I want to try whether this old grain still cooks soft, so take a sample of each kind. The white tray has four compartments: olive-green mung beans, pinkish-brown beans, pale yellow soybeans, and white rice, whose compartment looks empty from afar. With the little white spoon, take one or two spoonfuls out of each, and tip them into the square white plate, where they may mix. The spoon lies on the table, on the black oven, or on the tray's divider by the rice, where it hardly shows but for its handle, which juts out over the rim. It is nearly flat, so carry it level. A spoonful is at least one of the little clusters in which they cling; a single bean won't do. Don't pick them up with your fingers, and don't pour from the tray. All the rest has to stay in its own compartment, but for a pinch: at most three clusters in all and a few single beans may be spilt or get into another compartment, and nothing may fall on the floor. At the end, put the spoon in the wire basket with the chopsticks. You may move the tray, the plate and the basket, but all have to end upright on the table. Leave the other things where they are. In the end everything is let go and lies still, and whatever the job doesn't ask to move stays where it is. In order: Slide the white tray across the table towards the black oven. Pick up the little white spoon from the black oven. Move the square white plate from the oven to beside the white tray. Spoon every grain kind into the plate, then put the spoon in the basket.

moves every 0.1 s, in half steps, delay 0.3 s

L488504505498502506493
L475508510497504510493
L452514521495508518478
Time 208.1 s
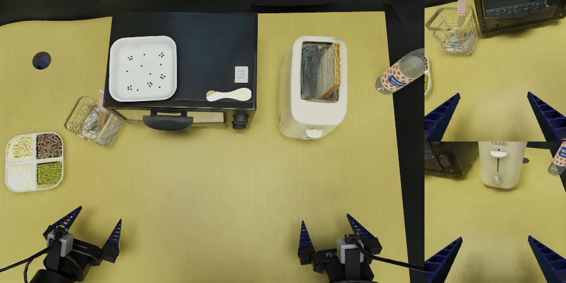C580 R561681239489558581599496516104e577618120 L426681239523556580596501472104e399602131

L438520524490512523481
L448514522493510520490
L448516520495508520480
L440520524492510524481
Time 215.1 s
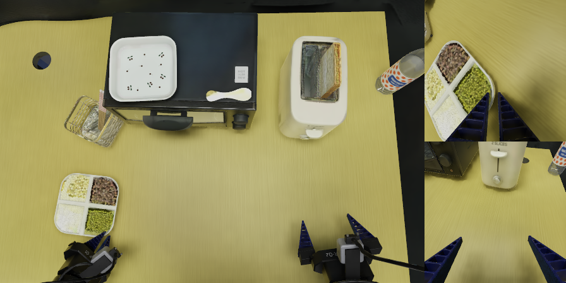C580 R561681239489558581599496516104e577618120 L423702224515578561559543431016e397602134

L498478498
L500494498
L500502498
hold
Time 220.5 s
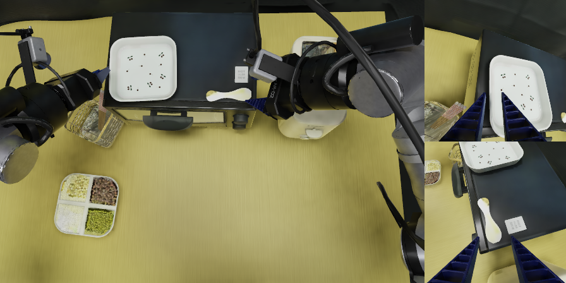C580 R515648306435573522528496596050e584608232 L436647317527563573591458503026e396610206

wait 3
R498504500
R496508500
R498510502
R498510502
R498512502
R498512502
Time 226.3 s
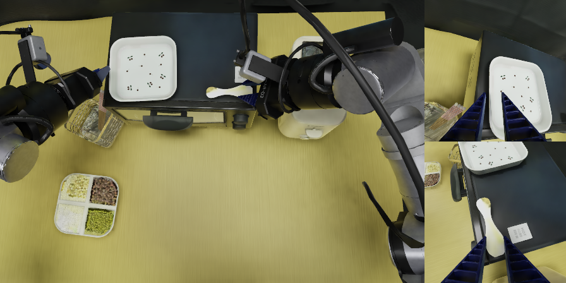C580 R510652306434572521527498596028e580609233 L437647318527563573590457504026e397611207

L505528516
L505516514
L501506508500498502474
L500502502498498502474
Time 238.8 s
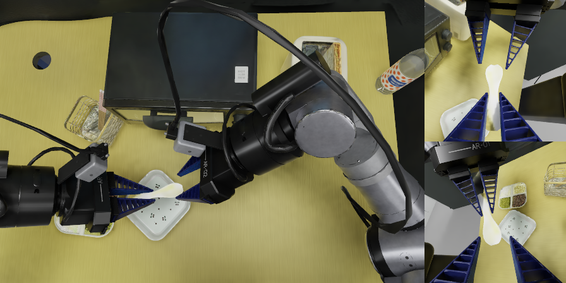C580 R482634254423555469496545589046e575613232 L469634249582558504533459415019e388607190

R553524484498518504500 L464526497493484516490
R555526486498518504500 L466526498493484516490
R551530484500518504500 L470524500493484516490
R554536480500522504500 L468526500493484516490
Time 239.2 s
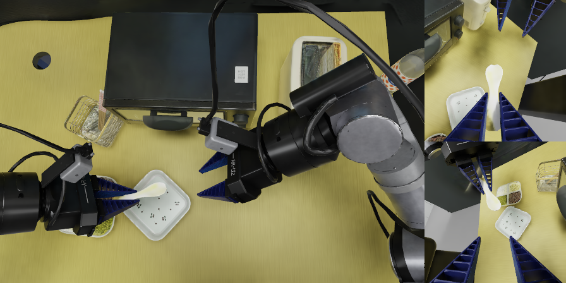C580 R494634255419554477504545589046e586616226 L460638249574566510547459421019e385602186

R556542476498522504500 L468526498493484516490
R531524484498512504500 L482516499495490510490
R533524484498514502500 L482516499495492510490
R545530483500520504500 L472524500493486514490
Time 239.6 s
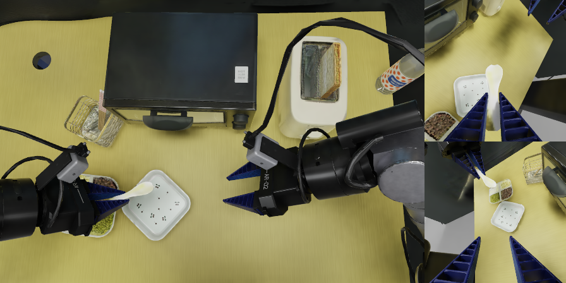C580 R503640252415552488515546588046e597621213 L454643249566574514558461429019e383598183

R556542478498522504500 L468528500493484516490
R533524484500514504500 L482518499495490510490
R535524484498514502500 L484518499495490510490
R547532483500518504500e524500419 L474524500493486516490
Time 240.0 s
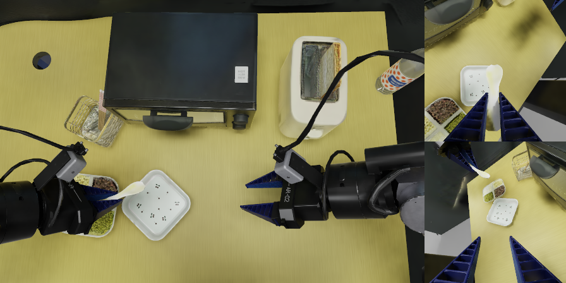C580 R514647249413549500527547584046e605625197 L449648249557581516569464438019e382595182

R556542478498522504500 L470528500493484518490
R531524484498514504500 L484516501497492510490
R531522484498514504500 L486516501495492508490
R545530483498520506500 L476524502493486514490
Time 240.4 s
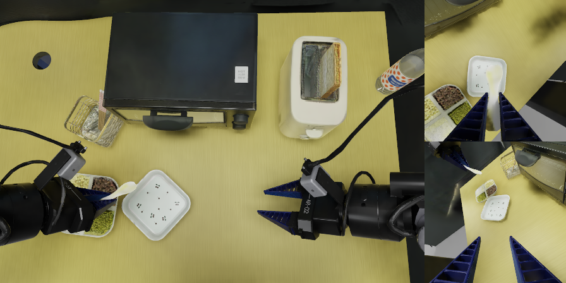C580 R523654247413547512537548580046e609626182 L444652249547587517579469447019e381592182

R556540478496524506500 L470528502493484516490
R533522486498514504500 L482518501495490510490
R533522486498514504500 L482520501495490512490
R545530483500520504500 L472528504493484518490
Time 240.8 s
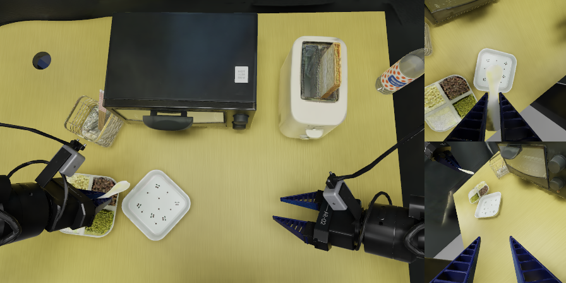C580 R532660244414545523545550574046e609626168 L439657249538591517585473455019e381590183

R547536481496520504500 L474528500493486516490
R535526486498516504500 L468534504491482517490
R531520490500514504500 L460544505488476521490
R517512491498508504500 L463548507491480519490
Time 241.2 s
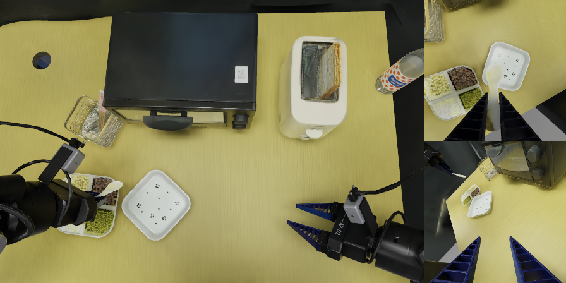C580 R540666241416543533553551568046e607625156 L435662249527595516591480465019e382591186

R504504496 L468546506491484517490
L474546504493488512490
L478546504495490508490
L478546502498492506490
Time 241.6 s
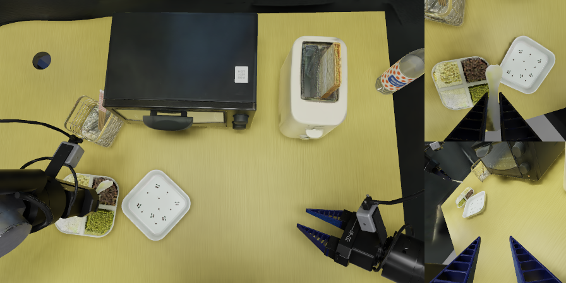C580 R544669239418542538556552564046e605625150 L427670250512598513597491479019e383594190

L480540503498494506490
L486530501498496504490
L490524501498496504490
L490522503
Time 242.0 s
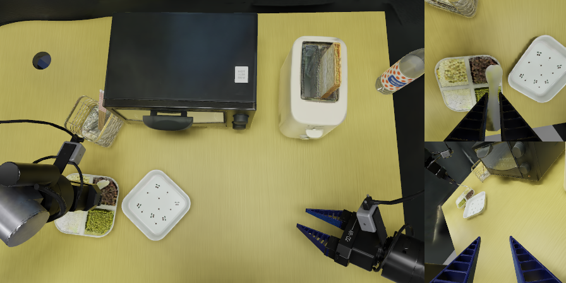C580 R544669240417542538556553564046e605625150 L422679251505599510599496485019e385599192

L490518501
L492514501500498502490
L494514502
L496510502498498502490
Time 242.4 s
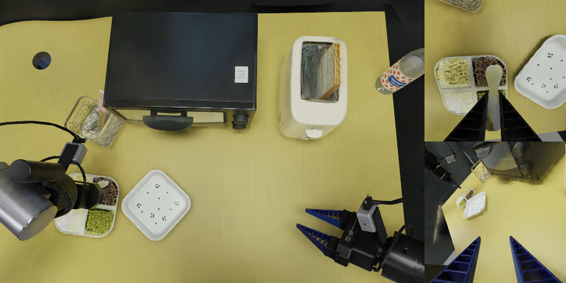C580 R544669239417542538556553564046e605625150 L420685251503600509599498487019e387602193

L494508502
L494508502
L494510502500498502490
L496510500
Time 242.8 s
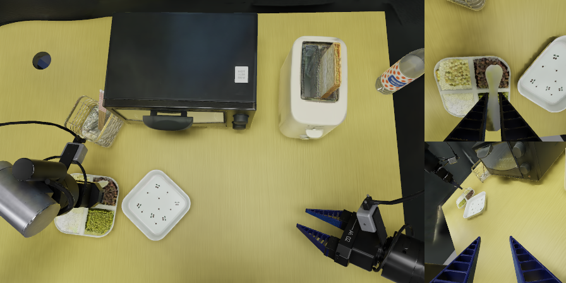C580 R544669239417542538556553564046e605625150 L419687251501600508599500488019e387603193

L498506500
hold
hold
hold
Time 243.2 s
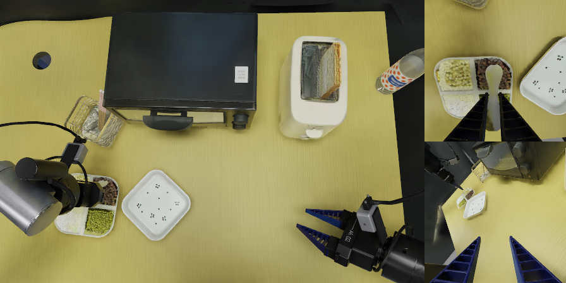C580 R544669239417542538556553564046e605625150 L419688251501600508599500489019e388604194

L490502499496500504490
L482504497491502507490
L488510499494502504490
L496518500
L500512500
L500510498
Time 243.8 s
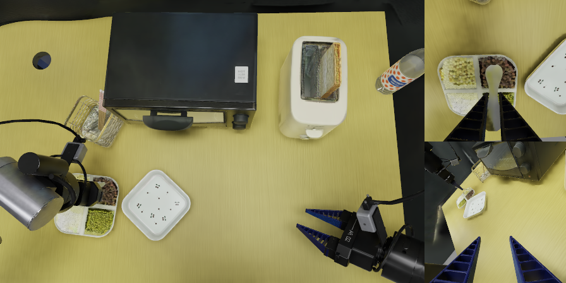C580 R544669239417542538556553564046e605625150 L416689251498600504599503488019e388605195

L498512498
L498514498
L500508498
L500510498
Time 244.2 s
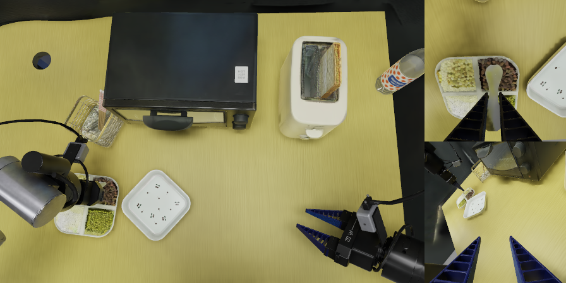C580 R544669239417542538556553564046e605625150 L416691251498600504599502488019e389606195

L500512496
L500516496
L498518496
L500514496
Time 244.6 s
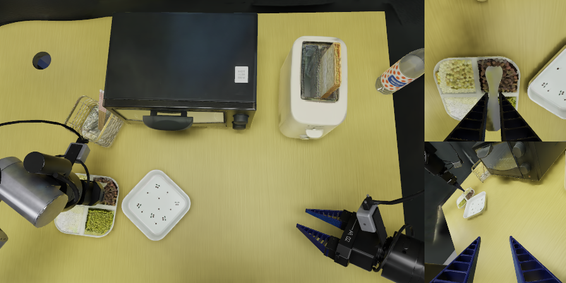C580 R544669239417542538556553564046e605625150 L416693251498600504599503488019e389607195

hold
hold
hold
hold
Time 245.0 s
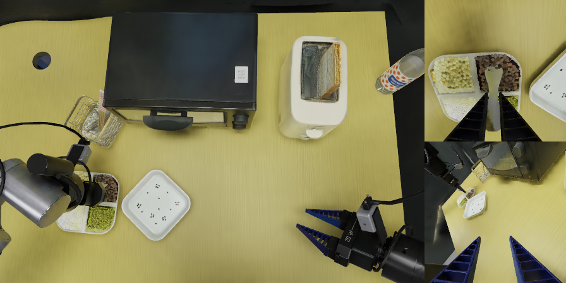C580 R544669239417542538556553564046e605625150 L416695250498600504599502488019e389608195

L496502500498498500490
L494502502498496500490
L496504504510496501490
L498506506522498500490
L502508498528500498490
